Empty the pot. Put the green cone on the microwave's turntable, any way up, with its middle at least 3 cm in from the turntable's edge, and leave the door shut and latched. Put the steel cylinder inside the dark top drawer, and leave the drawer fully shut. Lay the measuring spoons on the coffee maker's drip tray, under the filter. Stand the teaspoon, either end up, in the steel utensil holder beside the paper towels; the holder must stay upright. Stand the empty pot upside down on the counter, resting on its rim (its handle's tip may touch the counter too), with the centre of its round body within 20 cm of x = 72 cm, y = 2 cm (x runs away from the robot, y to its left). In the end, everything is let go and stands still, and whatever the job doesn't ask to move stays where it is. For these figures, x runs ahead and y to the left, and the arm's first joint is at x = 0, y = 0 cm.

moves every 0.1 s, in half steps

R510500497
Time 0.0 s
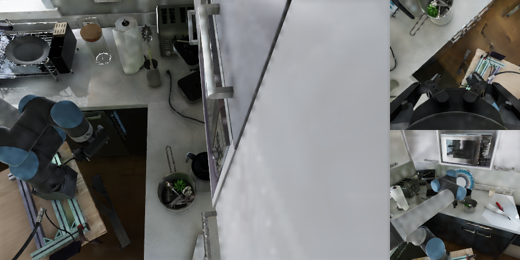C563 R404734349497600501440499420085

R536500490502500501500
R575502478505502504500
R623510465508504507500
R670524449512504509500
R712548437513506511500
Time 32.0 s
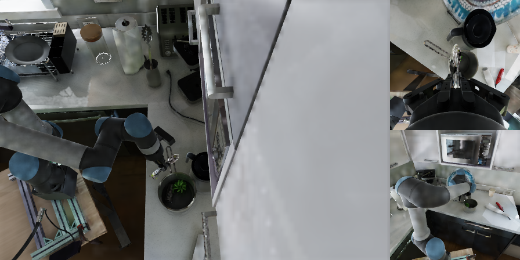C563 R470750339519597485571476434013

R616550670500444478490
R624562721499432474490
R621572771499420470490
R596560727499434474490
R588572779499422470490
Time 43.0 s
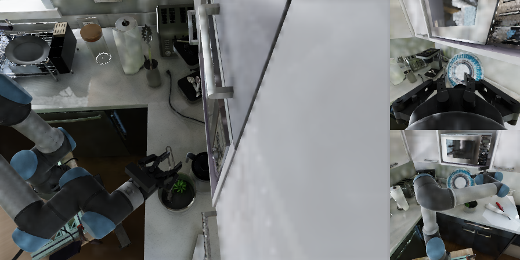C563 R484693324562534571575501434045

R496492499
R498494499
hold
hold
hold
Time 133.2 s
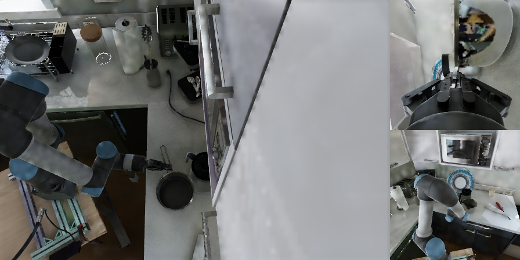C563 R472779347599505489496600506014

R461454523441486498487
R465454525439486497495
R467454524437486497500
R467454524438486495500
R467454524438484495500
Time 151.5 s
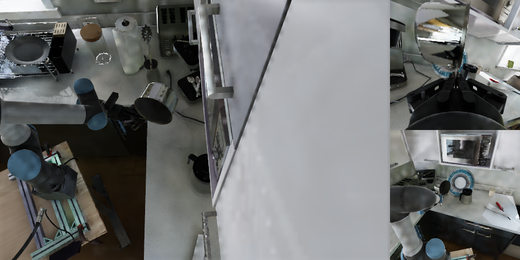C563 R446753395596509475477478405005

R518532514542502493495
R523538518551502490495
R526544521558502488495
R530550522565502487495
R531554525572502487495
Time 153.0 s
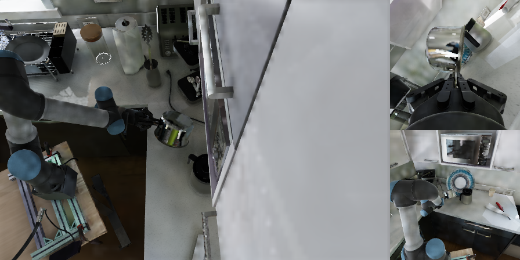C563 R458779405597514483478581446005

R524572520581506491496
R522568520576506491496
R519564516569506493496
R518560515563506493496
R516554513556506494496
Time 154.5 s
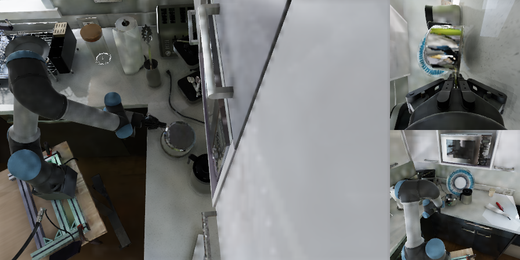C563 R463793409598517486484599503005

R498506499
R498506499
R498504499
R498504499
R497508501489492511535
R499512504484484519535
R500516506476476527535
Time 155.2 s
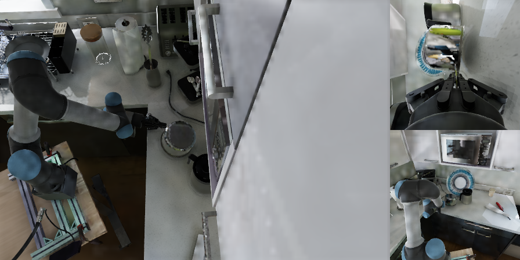C563 R463794409597520488480598499012

R501516509472472532534
R503514510471470536522
R503514510472470538507
R503512510472470538500
R501512509473472541500
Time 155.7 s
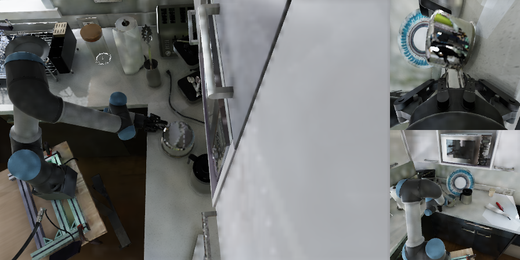C563 R463798410593537498463591481040

R502510507473472541500
R500508506475472542500
R500506506475472542500
R500504506477474542500
R498504506477474542500
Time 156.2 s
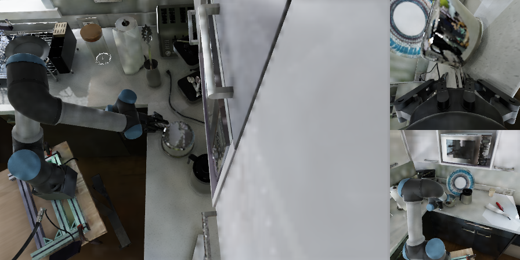C563 R463800412582557505448577464040

R498504506476476544500
R497508503472480543500
R496508500471484542500
R496510499468488539500
R494510498466490538500
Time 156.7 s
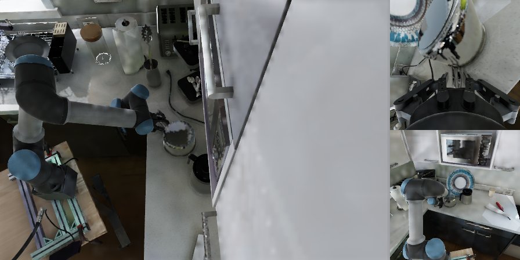C563 R463801412567574502437559449040

R488488493474492528500
R480466490481494521500
R469430486489496513500
R460404480493498506500
R455380478
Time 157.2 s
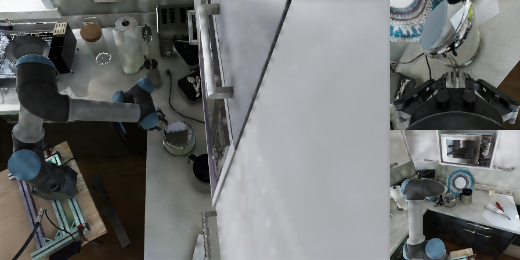C563 R459796411559581497433546442040

R451366477
R448360473
R446358473
R458392477
R470424484
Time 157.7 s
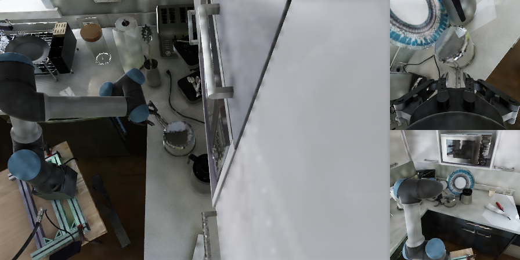C563 R453777407559581496433546442040

R480456490
R490476494
R493488495
R495492496
R497494497
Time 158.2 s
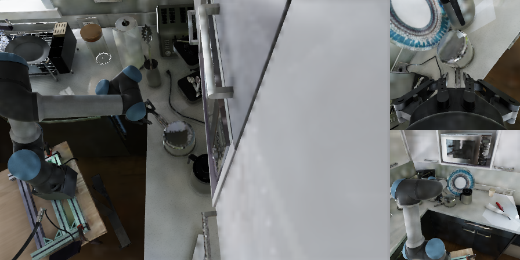C563 R451772406559581496433546442040

R496498499
hold
hold
hold
hold
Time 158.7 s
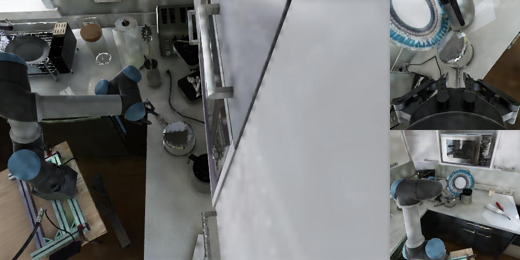C563 R451772406559581496433546442040

hold
hold
hold
hold
hold
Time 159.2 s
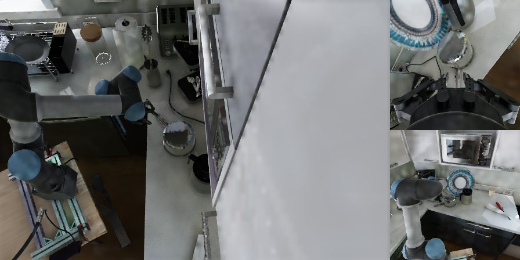C563 R451772406559581496433546442040

hold
hold
hold
hold
hold
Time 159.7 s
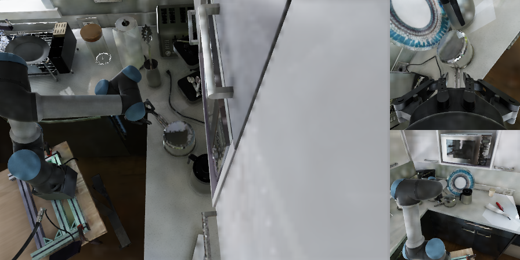C563 R451772406559581496433546442040

done
